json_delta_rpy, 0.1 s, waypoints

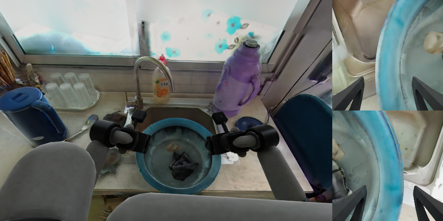R 434 -126 291, 46 24 -86, 36 -93 -7, 60. L 421 162 292, 46 -22 -86, -29 -95 9, 60. Base. Camera 65 61 849, 70 1 -72, 5 -100 3

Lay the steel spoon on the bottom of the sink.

{"right": {"position": {"x": 1.6, "y": -0.7, "z": 1.6}, "grip": 0.68}, "left": {"position": {"x": 1.2, "y": 1.2, "z": 2.2}, "rotation": {"roll": -0.7, "pitch": 0.0, "yaw": -0.1}}, "base": {"forward": -0.5, "left": -0.1, "turn_left": 0.0}}
